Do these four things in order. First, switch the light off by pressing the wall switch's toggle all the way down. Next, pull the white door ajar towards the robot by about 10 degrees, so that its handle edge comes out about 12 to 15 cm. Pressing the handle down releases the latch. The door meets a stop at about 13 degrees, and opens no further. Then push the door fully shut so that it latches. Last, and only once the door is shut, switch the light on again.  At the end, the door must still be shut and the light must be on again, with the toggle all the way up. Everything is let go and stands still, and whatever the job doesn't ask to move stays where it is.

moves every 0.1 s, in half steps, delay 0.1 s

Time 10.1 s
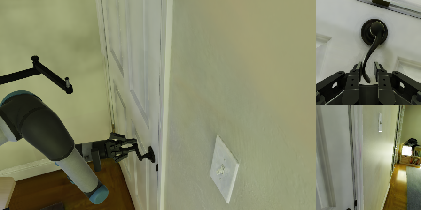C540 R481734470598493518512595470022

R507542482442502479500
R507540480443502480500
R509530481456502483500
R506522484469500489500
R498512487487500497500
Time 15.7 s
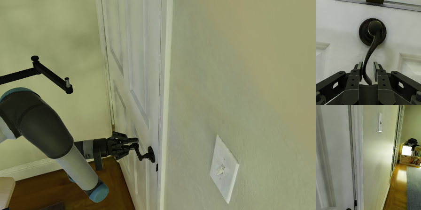C540 R482731470598498517504599490021

R501484498519500506500
R501492498509500502500
R501492498
R501494498
R501494498
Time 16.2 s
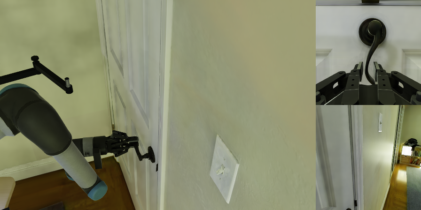C540 R482729470599500517500600500021

R501496498
R503496500
R503496500
R501496498
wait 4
R487500497500500500517
R473500495500500500517
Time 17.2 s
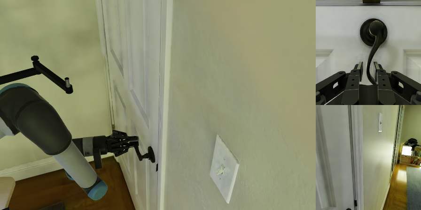C540 R482728470599500517500600500022

R438500489500500500517
R412498485500500500505
R410486472
R428474461
R473446434500496500500
